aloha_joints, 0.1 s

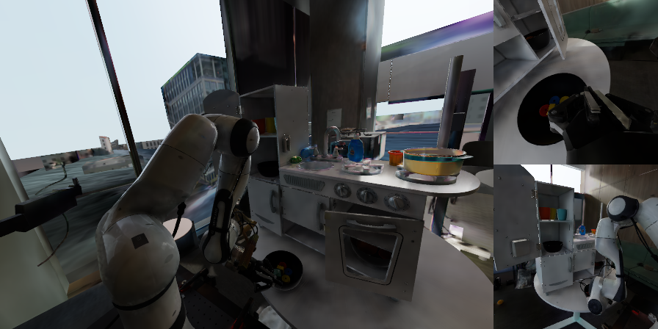R joints -8 42 18 -146 -106 106 18, 365 -105 65, 33 -81 -49, -94 -24 -24, 5. Camera -75 -370 681, 75 61 -24, 60 -79 -11
[-0.135, 0.736, 0.307, -2.540, -1.858, 1.845, 0.306, 0.06]

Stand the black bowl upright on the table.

[-0.125, 0.750, 0.300, -2.532, -1.875, 1.838, 0.322, 0.00]
